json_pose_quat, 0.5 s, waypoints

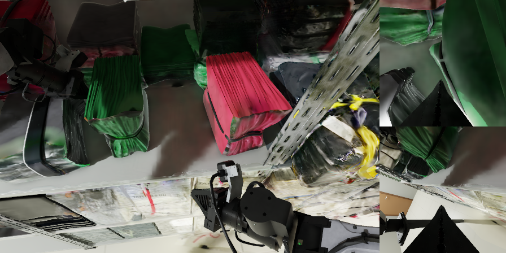R 207 -27 77, 58 69 -43, 35 -69 -64, 0. L 515 248 119, 28 -44 -85, -37 -87 33, 0. Camera 53 7 574, 57 -7 -82, -11 -99 1
{"right": {"position": [0.207, -0.027, 0.077], "rotation": [0.394, -0.845, -0.038, -0.359], "gripper": 0.000}, "left": {"position": [0.515, 0.248, 0.119], "rotation": [0.202, 0.949, -0.158, 0.181], "gripper": 0.000}}

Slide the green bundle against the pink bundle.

{"left": {"position": [0.507, 0.202, 0.099], "rotation": [0.249, 0.949, -0.127, 0.144]}}
